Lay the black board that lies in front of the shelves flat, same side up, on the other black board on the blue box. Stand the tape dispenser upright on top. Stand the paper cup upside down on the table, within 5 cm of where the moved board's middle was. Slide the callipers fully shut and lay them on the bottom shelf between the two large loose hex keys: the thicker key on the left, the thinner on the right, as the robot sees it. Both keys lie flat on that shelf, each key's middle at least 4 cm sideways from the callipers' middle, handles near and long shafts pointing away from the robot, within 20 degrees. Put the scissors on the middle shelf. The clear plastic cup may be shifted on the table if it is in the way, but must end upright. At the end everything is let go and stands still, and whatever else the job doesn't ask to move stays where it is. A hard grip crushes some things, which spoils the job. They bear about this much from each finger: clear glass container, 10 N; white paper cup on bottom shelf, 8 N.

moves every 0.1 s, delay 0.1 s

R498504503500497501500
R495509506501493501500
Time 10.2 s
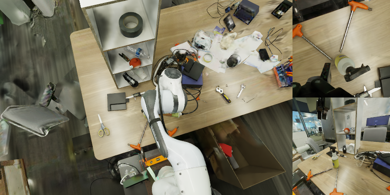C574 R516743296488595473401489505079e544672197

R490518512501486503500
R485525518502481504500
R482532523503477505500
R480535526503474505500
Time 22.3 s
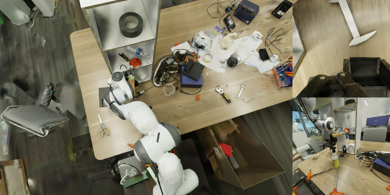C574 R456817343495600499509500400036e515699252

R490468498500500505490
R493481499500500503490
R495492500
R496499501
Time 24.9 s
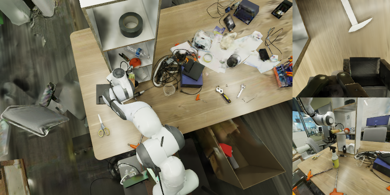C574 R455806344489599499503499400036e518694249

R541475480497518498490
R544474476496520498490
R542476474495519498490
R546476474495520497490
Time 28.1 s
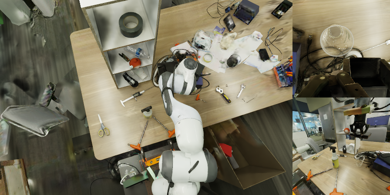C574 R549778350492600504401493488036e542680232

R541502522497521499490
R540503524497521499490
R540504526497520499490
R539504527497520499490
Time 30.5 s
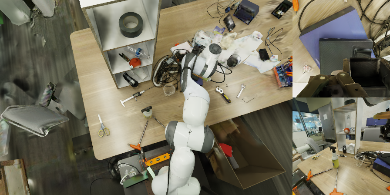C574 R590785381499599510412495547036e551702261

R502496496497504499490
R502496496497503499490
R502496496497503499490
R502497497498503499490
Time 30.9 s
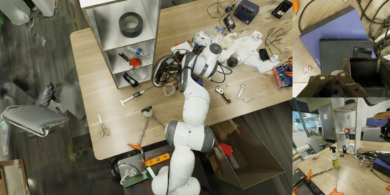C574 R590785381499600509412495548036e551702261

R502498498
hold
hold
hold
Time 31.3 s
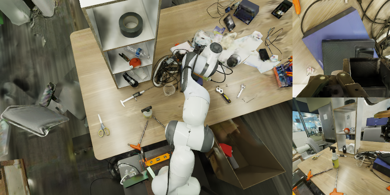C574 R590784380499600508414495550036e551703261

hold
hold
hold
hold
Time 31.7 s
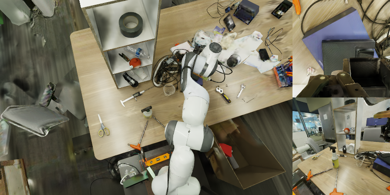C574 R590784380500600508413496550036e551703262

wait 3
R499509498
R498518497501499500490
R496533494502499499490
R495544493504499498490
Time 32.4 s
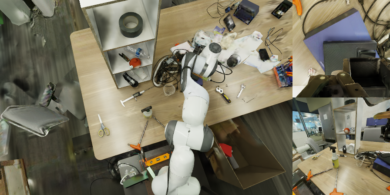C574 R590786380500600507413497550036e551703262

R494543493504499498490
R493545491504499498490
R493544490505499499490
R494540491505498499490
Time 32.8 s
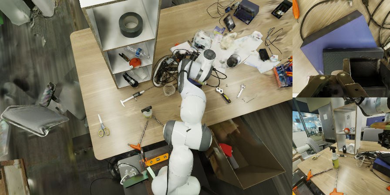C574 R589799378503600509414498550036e549703262

R493541489505498499490
R492543489505498500490
R492538490504498500490
R491538488504498501490
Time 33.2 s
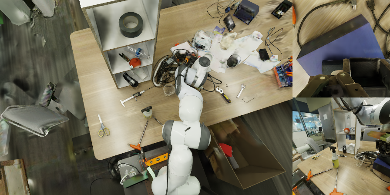C574 R588811376505599511414499550036e548704263

R490538488504498501490
R493537492503498501490
R496535496503498501490
R503525509503499501490
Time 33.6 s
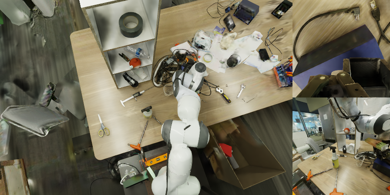C574 R587823373506599511413499550036e547706264

R509516520504499502490
R514507531504499502490
R517503535504499502490
R513503529502498503490
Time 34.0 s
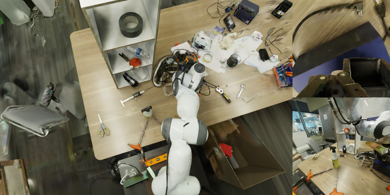C574 R589827377507599512414500550036e548711268

R510504525501498503490
R507504522501498503490
R506503521502498503490
R505503518502498503490
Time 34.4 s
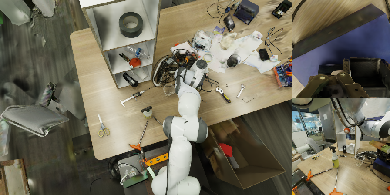C574 R593827383507599513413500550036e551717271

R504503516501499503490
R502503511501499504490
R501505510501499504490
R501507508501499504490
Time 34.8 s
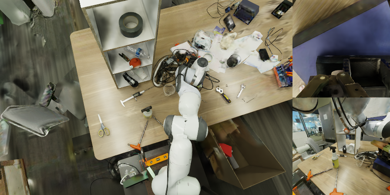C574 R595827387507599513413500550036e552721272

R501509508501499503490
R500509507501499503490
R499507506501499503490
R499504505501499504490
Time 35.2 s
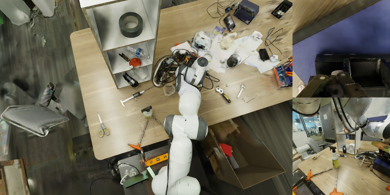C574 R596829388507599513413500550036e553724273

R499502504502499504490
R499501503502499504490
R498501502502499504490
R499501502501499503490
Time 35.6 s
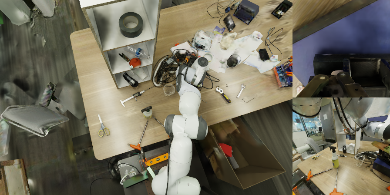C574 R595830389506599513413499550036e553725274

hold
hold
hold
hold
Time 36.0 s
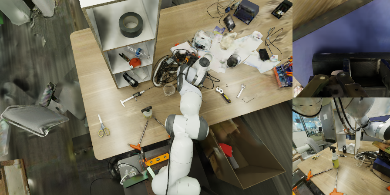C574 R596830389504599514413496549036e554725274

hold
hold
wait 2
R500500499500500499518
R500500499500500499518
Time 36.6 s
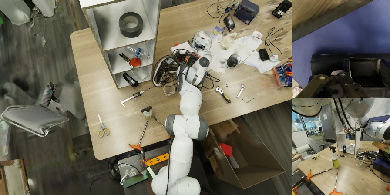C574 R595830389504599514413496549036e554725274

R500500499500500499518
R500500499500500499512
hold
hold
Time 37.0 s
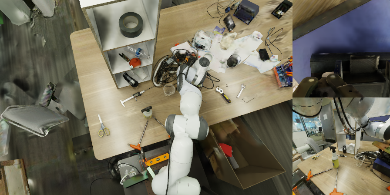C574 R595830390504599514413496549054e554725274

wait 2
R501501498
R501501498
R501501498
R501501498
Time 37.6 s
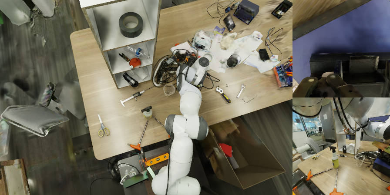C574 R595830390504599514413497548054e554725274

R499491497
R498481495
R500465486
R502452477
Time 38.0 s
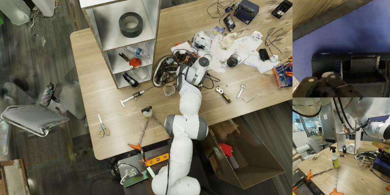C574 R595829389505599514413497549054e554723273

R507442462
R511438449500499502500
R494449449501495505526
R475462454502491508526
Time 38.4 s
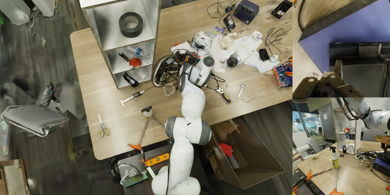C574 R599814383505599516413497549055e553712267

R462475464503490509523
R451488478504489510515
R448497489505489511506
R447502497506488511500
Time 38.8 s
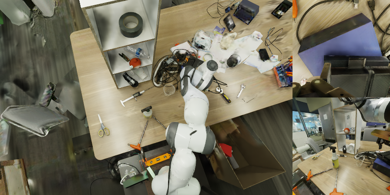C574 R590807374497599517409490541080e551700259

R461502499506491508500
R462501501506491508500
R460500502506491509500
R455499503506490510500
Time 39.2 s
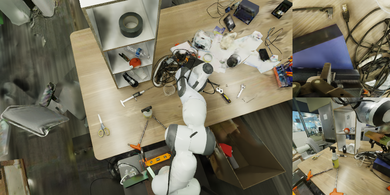C574 R577809374487597520407481531080e551698257

R464498503506492508500
R463498503506491507500
R461498502507490507500
R455499503507489508500
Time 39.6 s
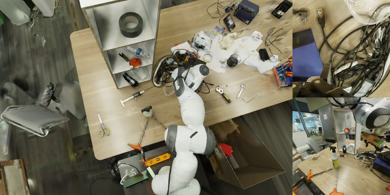C574 R565811375478595522406473521080e550698257

R465497502506491507500
R464497502506491506500
R462498502507489505500
R456499502508488505500
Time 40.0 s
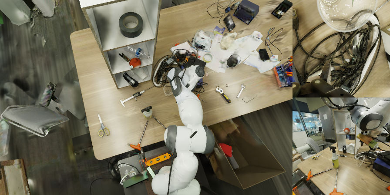C574 R553813376470593523406467510080e550698257

R465499502507490505500
R464499502508490504500
R463500502509489503500
R458501502509487503500
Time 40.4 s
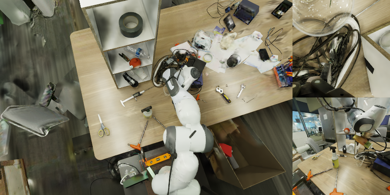C574 R541814376464590525407464497080e549698257

R466501502508490502500
R465501502508489501500
R463502503509488501500
R458504503510486501500
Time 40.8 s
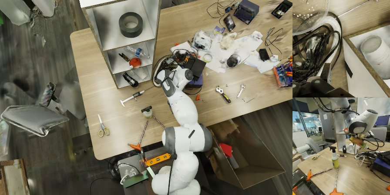C574 R529815375461588526408464483080e547698257

R454505503511485500500
R453506503512485498500
R457505503512486498500
R457505502512485497500
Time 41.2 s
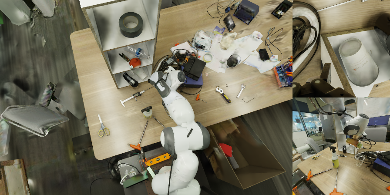C574 R515817375457586528412468465080e545698258

R457505501512485497500
R462504502511487497500
R465504502511488497500
R471503503510490497500
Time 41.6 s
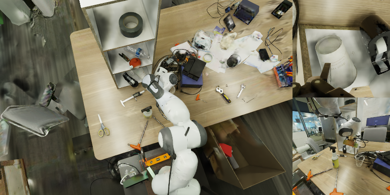C574 R503819374456585530417476449080e543700259

R475502504508491498500
R479501504507493499500
R483500505506494499500
R488499505505496500500
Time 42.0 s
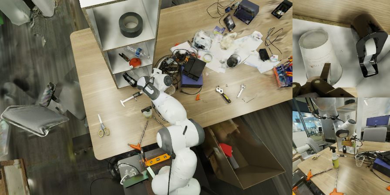C574 R495821373456584531422482440080e541701260

R489499505505497500500
R489499505505497500500
R488499505505497500500
R488499505504497500500
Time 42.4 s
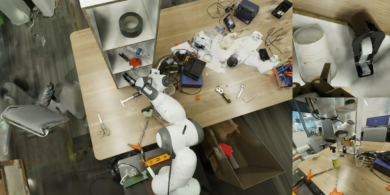C574 R492821373456584532425485436080e541701261

R489499505504498500500
R492498505503499500500
R495498506
R496497506
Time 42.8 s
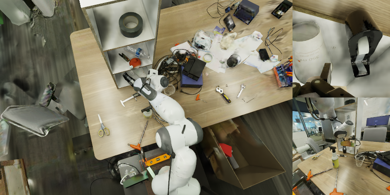C574 R490821373456584533426487434080e540702261

R498497506
R498497506
R497498505
R497498504
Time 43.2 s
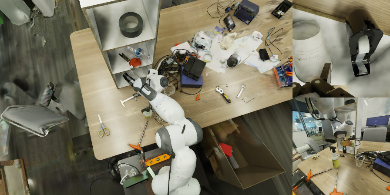C574 R490821373456583533426488434080e540702261

R498499504
R499499504
R500500503
hold
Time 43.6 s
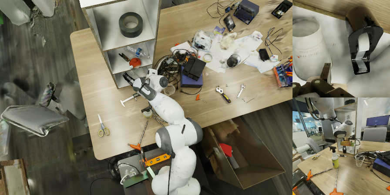C574 R489821374456583534426488434080e540702261

hold
hold
hold
hold
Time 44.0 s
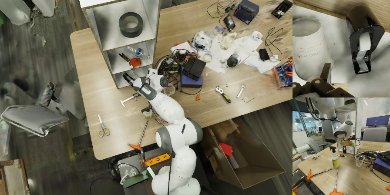C574 R489821374456583534426488434080e540702262

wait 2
R494507502501499500500
R489515504
R481526508502499500500
R476534512503499500500
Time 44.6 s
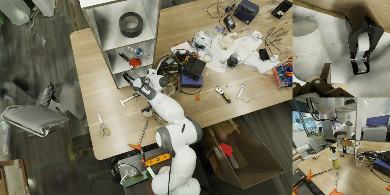C574 R487822375455582534427488433080e540704263

R479530512
R477532514
R476533516503500499500
R476534516503500498500
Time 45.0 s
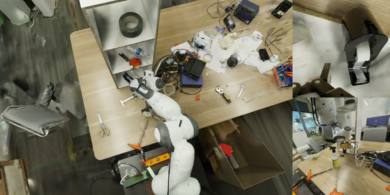C574 R482832376454582535427488433080e538712268

R476535515503500498500
R480533513503499498500
R485530512503499498500
R491521510502499498500
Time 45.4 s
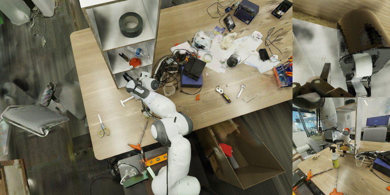C574 R475841379454581537427489433080e535720272

R493517509
R493514508
R494511506
R495508504502499498500
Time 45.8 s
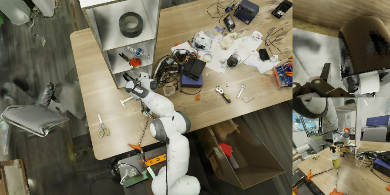C574 R474846380454581537427489433080e534726274

R496505503502499498500
R496502503502499498500
R496501502
R497500502501499498460
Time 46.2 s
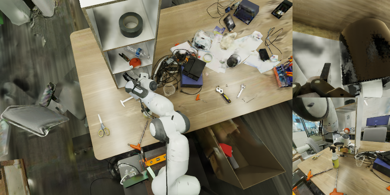C574 R473848381454581537427490433080e533727275

R497501501501499498460
R497501501501499498460
R498502501500499498460
R500502500500500499460
